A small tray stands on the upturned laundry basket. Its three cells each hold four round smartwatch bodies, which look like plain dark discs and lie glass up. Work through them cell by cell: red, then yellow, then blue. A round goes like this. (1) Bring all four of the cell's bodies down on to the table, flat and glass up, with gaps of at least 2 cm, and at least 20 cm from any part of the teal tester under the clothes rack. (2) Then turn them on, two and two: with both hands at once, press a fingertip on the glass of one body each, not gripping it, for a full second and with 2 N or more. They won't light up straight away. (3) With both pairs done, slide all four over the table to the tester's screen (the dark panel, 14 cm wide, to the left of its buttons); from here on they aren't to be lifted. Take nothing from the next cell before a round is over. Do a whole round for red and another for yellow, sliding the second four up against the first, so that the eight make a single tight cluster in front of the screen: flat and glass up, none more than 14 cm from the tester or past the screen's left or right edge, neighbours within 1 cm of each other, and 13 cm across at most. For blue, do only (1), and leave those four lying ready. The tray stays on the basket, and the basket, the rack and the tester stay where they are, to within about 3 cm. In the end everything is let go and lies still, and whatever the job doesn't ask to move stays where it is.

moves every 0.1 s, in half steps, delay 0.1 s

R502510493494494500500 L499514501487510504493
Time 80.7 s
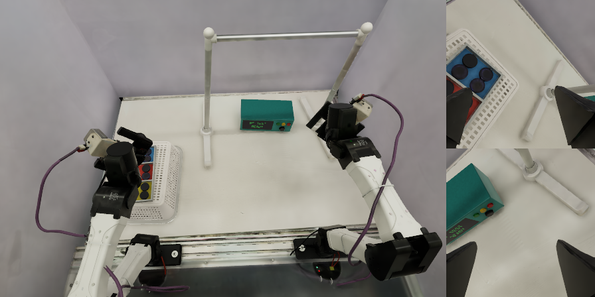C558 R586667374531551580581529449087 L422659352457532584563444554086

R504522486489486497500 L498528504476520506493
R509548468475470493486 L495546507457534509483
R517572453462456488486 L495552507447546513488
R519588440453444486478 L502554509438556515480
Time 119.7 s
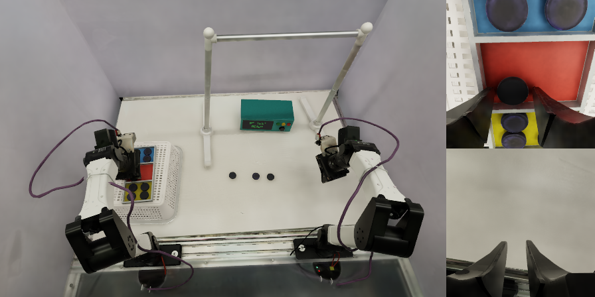C558 R594711344491597523595501531022 L411704344496593537599500512037

L503504497497502500486
L503504497497502500492
L503504497497502500492
L503504497497502500492
L503490497
L503476497
L517446501
L530418503497504500490
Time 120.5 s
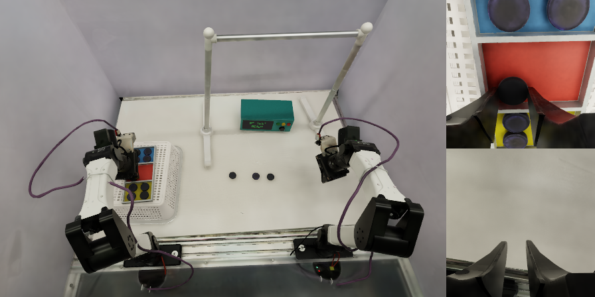C558 R594711344491597523595501531022 L411704343496593536599500512028

L580418517501510501490
L627432528506514503490
L666460528503516500490
L673468527504512502490
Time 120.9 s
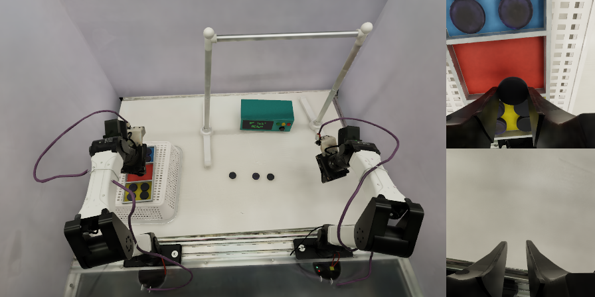C558 R594711344491597523595501531022 L424697346500594534600499502028

L664480535507506502490
L661492543510502502490
L655520546511502501490
L652536554516502499490
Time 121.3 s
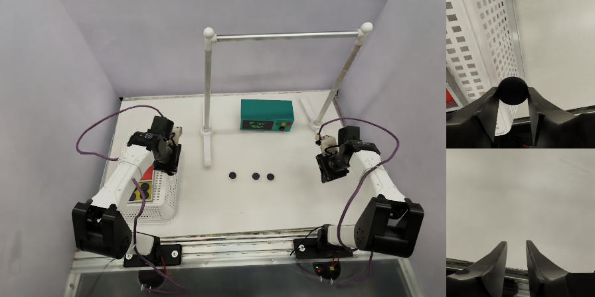C558 R594711344491597523595501531022 L450700347504596528599500488028

L649550560520502498490
L648560563521504497490
L640560562522504494490
L631558562523506493490
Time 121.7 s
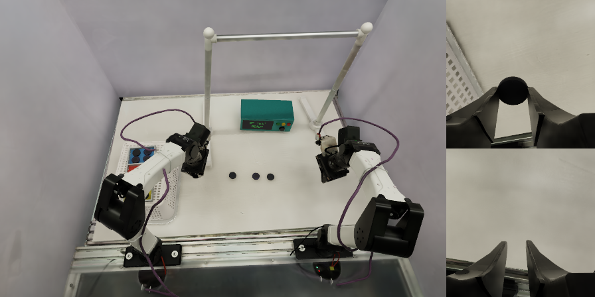C558 R594711344491597523595501531022 L471713350503597526598502480028

L613548559523502490490
L602540559525502488490
L577528555525498488490
L560522551523496490490
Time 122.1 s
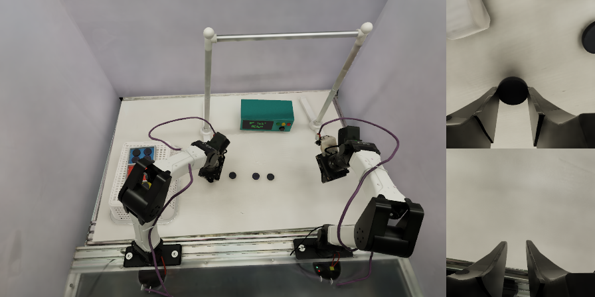C558 R594711344491597523595501531022 L484728352504597525597502476028

L543508545522496491490
L534504534520496493490
L528500525516496494490
L523500520513496496490
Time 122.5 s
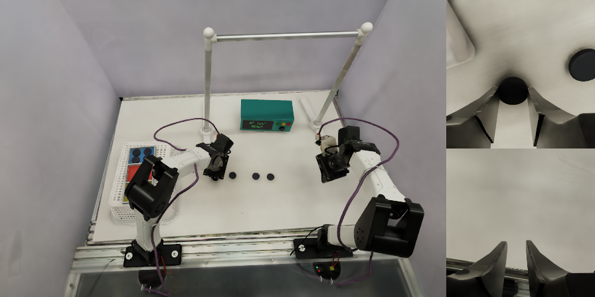C558 R594711344491597523595501531022 L488731356507595530597501476028

L521500514510498496490
L519500512509498498490
L519500512509498498490
L518500511509498498490
L518500511509498498490
L518500511509498498490
R487502504 L518492511509498498514
